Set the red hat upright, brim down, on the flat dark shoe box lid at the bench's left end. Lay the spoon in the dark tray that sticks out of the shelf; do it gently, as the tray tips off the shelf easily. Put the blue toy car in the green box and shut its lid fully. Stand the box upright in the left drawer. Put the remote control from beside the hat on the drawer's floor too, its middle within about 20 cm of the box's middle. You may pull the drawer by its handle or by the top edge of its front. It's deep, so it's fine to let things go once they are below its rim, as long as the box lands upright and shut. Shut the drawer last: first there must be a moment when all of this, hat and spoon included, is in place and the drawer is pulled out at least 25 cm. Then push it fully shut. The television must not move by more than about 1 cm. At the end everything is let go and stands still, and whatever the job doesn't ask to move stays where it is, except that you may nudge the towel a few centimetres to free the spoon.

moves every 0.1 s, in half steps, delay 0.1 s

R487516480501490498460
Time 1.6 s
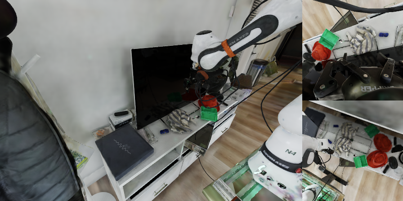C531 R569594430512597521406518470086e627480330

R476530462501480496460
R465544444504472495460
R459552434506466495465
R460554432506464493474
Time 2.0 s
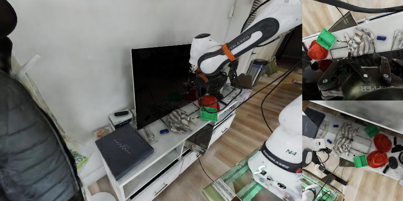C531 R566598425512597521410519462061e626480330

R460554432506464493483
R461552434506464493492
R459552435506464495500
R459554435506466495500
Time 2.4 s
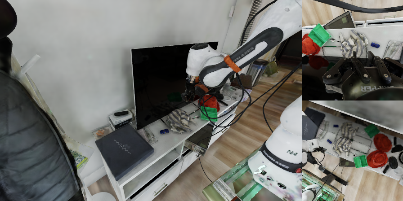C531 R560607414511596525419523446039e625480329

R459554435506466495500
R457556433506466495500
R456556432505466497500
R454556432505468497500
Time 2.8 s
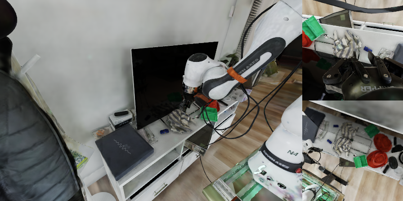C531 R554615404509595529431527433039e623480330

R454556432505468497500
R454556432505468497500
R452556431503468497500
R452558431503468497500
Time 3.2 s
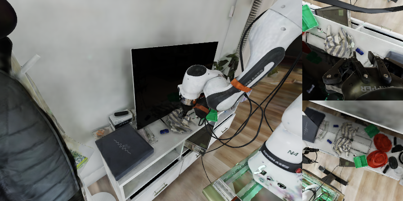C531 R547623394507594534445532423039e619481334

R450558431501468496500
R445556431501468496500
R441556432501468498500
R440556434501468496500
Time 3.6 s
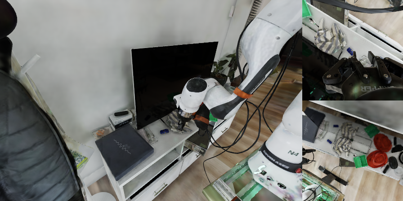C531 R542631383503593536461535415039e613483340

R442558435501468496500
R442560437504470495500
R441562439504470495500
R441566440506470493500
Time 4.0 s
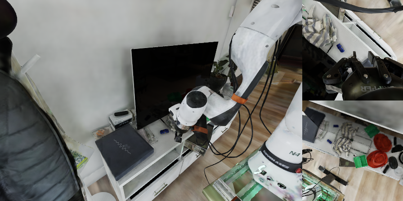C531 R536639372499593537478536409039e606486347

R440568442506470493500
R441572445506472495500
R441574445504472495500
R442576449504474495500
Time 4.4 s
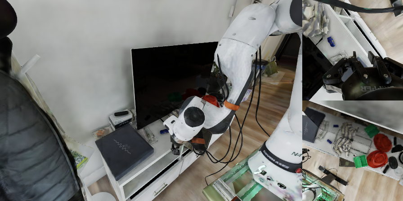C531 R529648362496592539495539408039e596493354

R443580452506474493500
R444582456506474493500
R444586456506474495500
R444588458506474495500
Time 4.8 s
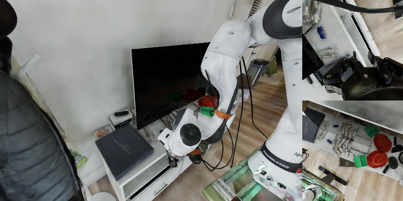C531 R523658354493591540510541409039e586502359

R444590462507476496500
R446590465508476494500
R446592465508476494500
R445594467508476494500
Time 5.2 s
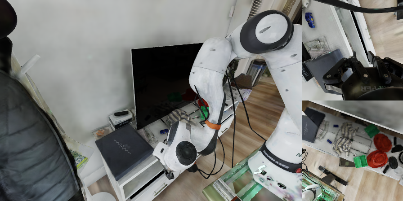C531 R517669346490591541523542412039e575513360

R446594471508476494500
R447596474508476494500
R446598478508476494500
R448598480508476494500
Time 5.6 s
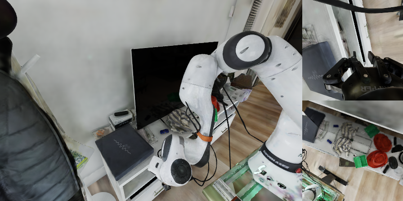C531 R512682341488590542534544417039e566525358

R448600480510476495500
R447600482510478495500
R447600482510478495500
R447600482510478495500
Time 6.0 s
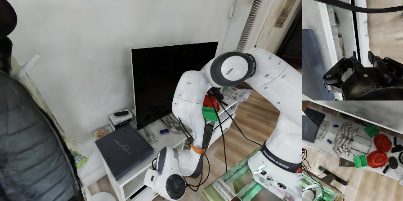C531 R507695336487589544544545422039e559538355

R448600485510478495500
R448602486510480495500
R447602488512480495500
R447604495509482497500
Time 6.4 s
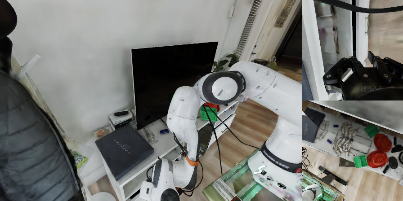C531 R502709333485588545553545428039e555552350

R451600502509484498500
R460576509506488500500
R464568516506490500500
R466558521504492501500
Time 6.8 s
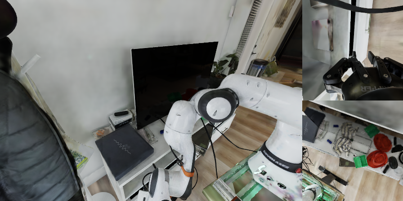C531 R498721332484587547558546433039e554565346

R466550521504494501500
R470546518501494502500
R474534511
R476528510
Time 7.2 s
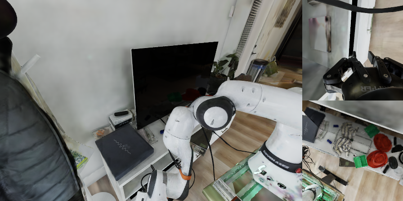C531 R496728335484586548559547435039e554572345

R478524510e500522479
R478522510e501520477
R480520511
R483520509
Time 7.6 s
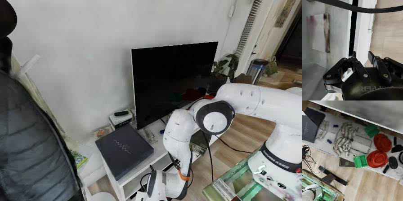C531 R495731337483586548560547436039e554575345

R485520508
R486518506
R488514505
R489508503
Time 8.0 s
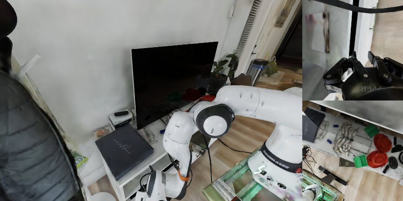C531 R494733338482586548560548436039e555577344

R489504501
R489502501
R489502501
R491502502
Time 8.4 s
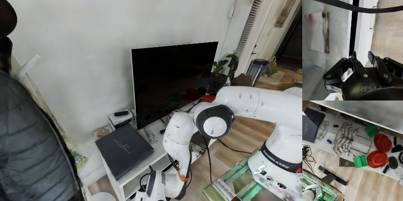C531 R493734338482586548560548436039e555578343

R496502501
hold
hold
hold
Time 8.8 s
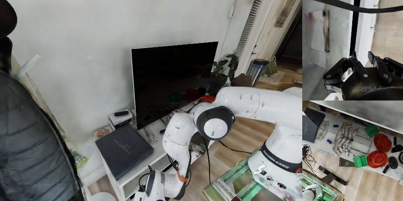C531 R492734338482586548560548436039e555579343

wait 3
R494516513
R488532528
R486542531
R489548530
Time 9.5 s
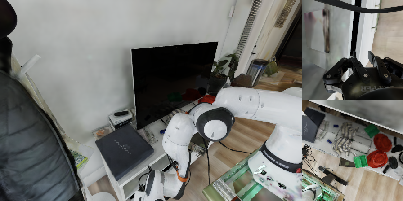C531 R491736340482586548561548437039e555581343

R491546524
R492542521e514548488
R504530499497502497500e507526485
R515516479495502496500
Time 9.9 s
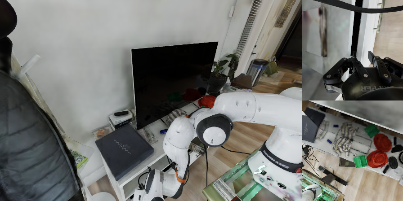C531 R491742343483586547561547436039e557586342

R529504450488504490500
R544498430481504486500
R560498410473504479500
R576496391467504478500
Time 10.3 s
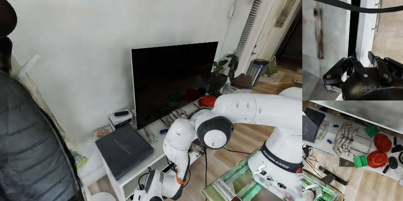C531 R493743341486588545561544434040e557587342

R586494382462506474500e490464518
R591492377460506473500e492464519
R592490379461506471500
R593488384462506472500
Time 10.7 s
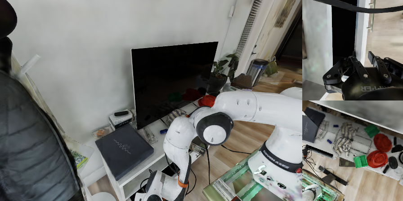C531 R500743330497594533562528427040e556584343

R592486388462506472500
R591484392461506471500
R590482393461506471500e504486537
R590482395461508471500e505490533
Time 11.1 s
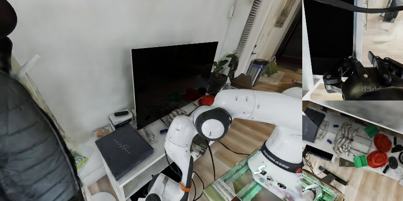C531 R510743316509598518562509422039e556583345

R588482395462508472500
R590480395462508472500
R587480397464506473500
R583482404466506475500e508506528
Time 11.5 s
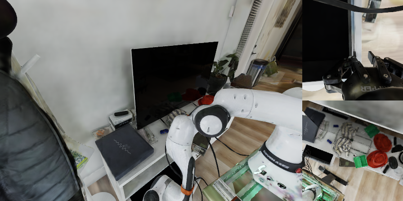C531 R518742305521598502559489420039e557584348

R572482419471504479500e506502516
R563484429480504484500
R556484438485502487500
R550486444488500490500
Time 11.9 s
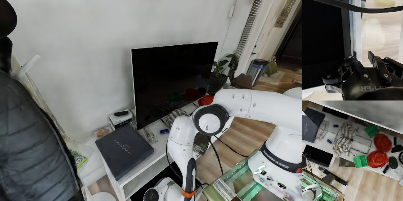C531 R525741296528595490555476420039e558585349

R547486449490500491500
R543486452492500493500e492484485
R542486456493500494500e489480480
R540486458495498494500
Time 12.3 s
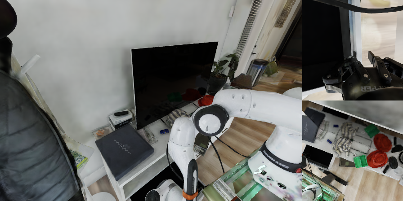C531 R528741292530594487554472421039e558585349

R539484461
R537482467
R531482474
R527482481e489476486
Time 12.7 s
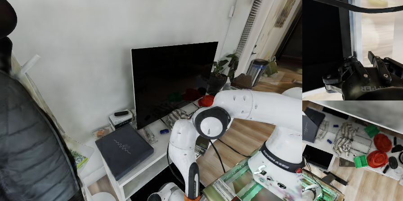C531 R531742289531594486554471421039e557585346

R524482484e491476489
R523482486
R522482488
R522482488
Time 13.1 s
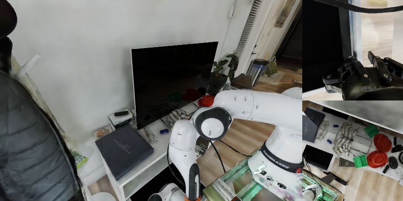C531 R531742288531594486554471421039e557584345

R520482487
R520484489
R512486493
R507492498
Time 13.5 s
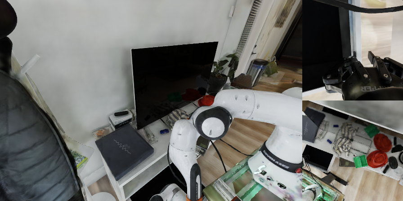C531 R533740287532594486555470422039e556583344

R501496502
R497500503
R495502503
R495504503
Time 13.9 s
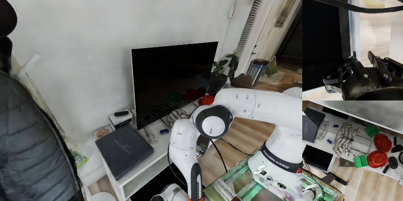C531 R534739286533594486555469422039e556581344

R495504503
R495504503
R495504503
R495504503
R495504503
R495504503
R495476503
R495450503
R495424511501502502540
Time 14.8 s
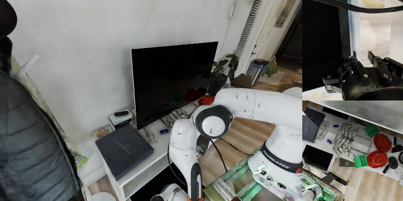C531 R534739286532594486554469422039e556580345

R496402520503502503540
R494398540507504506540
R492400556508506509536
R490406568511508512527e497380516
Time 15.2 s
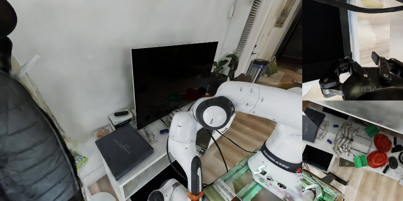C531 R531728288531594487552472420063e554571347

R492414575512510514519e502382509
R493418579514510517511
R492420577514510517500
R490420574514508517500
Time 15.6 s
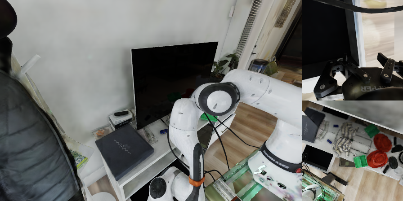C531 R528718298525596491549479415086e554558349

R486418573514508517500
R486418573514510517500
R489418572514512515500
R493420573514514515500
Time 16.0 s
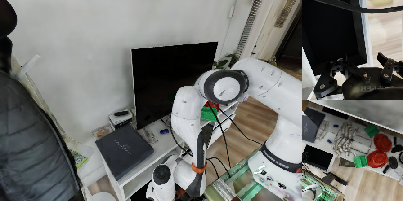C531 R525708309518598496544488411086e556545350

R495422574512516514500
R499422575511520514500
R501424573509522511500
R505426575507524511500
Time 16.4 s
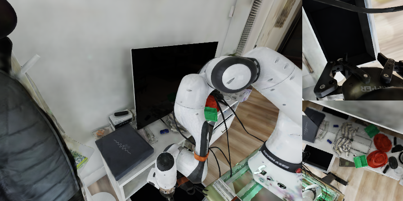C531 R524699321512599501535496406086e559534350

R509426574507526511500
R513428575503530509500
R517430576503534509500
R521432577500536508500
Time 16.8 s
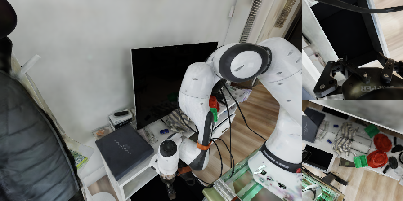C531 R524691332509600504521502402086e563525351

R523434578500538508500
R525434576498540506500
R526436575498542506500
R526436573498542506500
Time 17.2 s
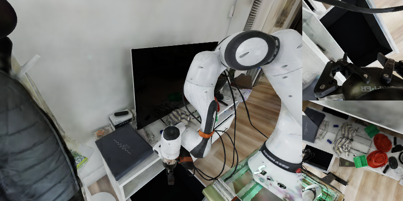C531 R526683345507600504502504400086e569518356

R525436570498542508500
R525436570498542508500
R525436570498544508500
R524436572498544508500
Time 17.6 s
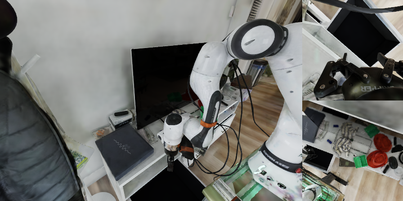C531 R530676357506600503479504402086e577511360

R523436570498542508500
R522436567496542507500
R522438567498542508500
R521438569498540506500
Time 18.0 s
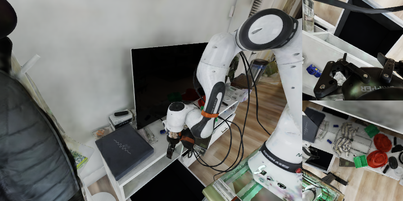C531 R533669369504600501457503410086e585505364

R522440571498540506500
R519444575499540504500
R518450579499540502500
R513462583499538502500
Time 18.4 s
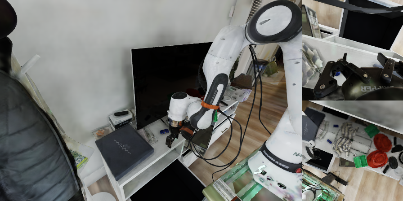C531 R535662381502600500437501422086e592501366

R506470585502538501500
R494484588502536501500
R483496591502536499500
R476510593502534499500
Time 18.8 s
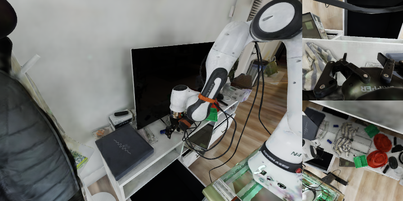C531 R538658394502600501423502437086e596499368

R470524593501532496500
R464540592501532496500
R463546589501530496500
R467542567501522498500
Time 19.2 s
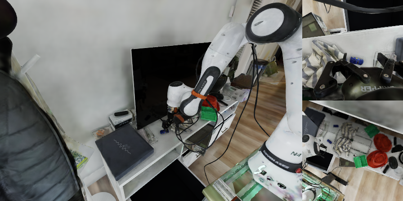C531 R536658407504600502413504451086e595502372

R468540559499518498500
R470534552499516498500
R471530550501516498500
R474526546501514498500
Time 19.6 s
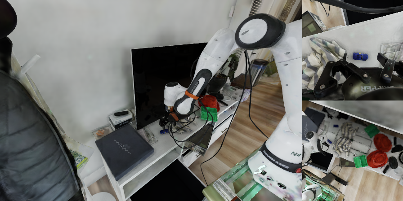C531 R533663415505600502409505460086e592508376

R479522535501508498500
R481520530501506498500
R482518526501506498500
R482516526501506498500
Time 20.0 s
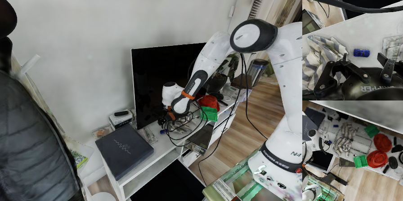C531 R531665419505600502407506465086e591511378

R482516526501506498500
R484516526501506498500
R484516526501506498500
R485514521
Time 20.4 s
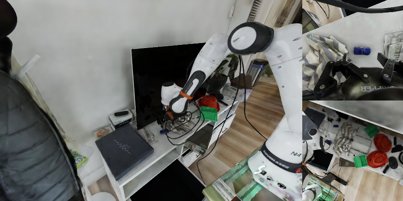C531 R530666422506600501406506468086e590513379

R487512515
R489510509
R489510507
R490508505
